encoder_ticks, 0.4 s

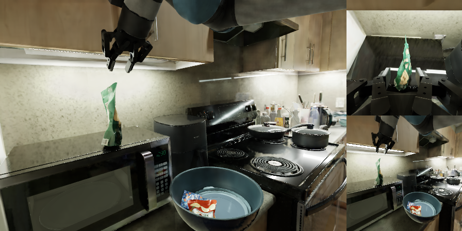R joints -166 -79 73 -129 -93 7, 661 295 529, 71 12 -70, 12 -99 -5, 44. Camera 171 466 450, 81 -57 -14, -58 -81 -5
164,1146,2879,576,989,2130,44

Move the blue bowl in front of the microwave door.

21,1118,3020,567,1067,2019,44
